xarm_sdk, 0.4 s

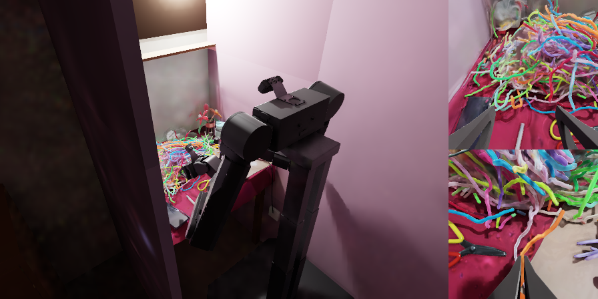R 432 -45 63, 50 31 -81, 53 -85 0, 3. L 369 204 171, 82 20 -54, 22 -97 -2, 69. Camera -491 696 944, 63 -53 -56, -64 -77 0
right.set_servo_cartesian([432.5, -44.8, 62.7, 179.7, -36.3, 32.1])
right.set_gripper_position(25)
left.set_servo_cartesian([369.0, 204.0, 171.1, -177.9, -57.4, 11.1])
left.set_gripper_position(587)

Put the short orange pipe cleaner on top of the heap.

right.set_servo_cartesian([444.1, -29.1, 105.3, 180.4, -39.9, 35.6])
right.set_gripper_position(3)
left.set_servo_cartesian([369.0, 204.2, 171.1, -177.9, -57.4, 11.1])
left.set_gripper_position(594)
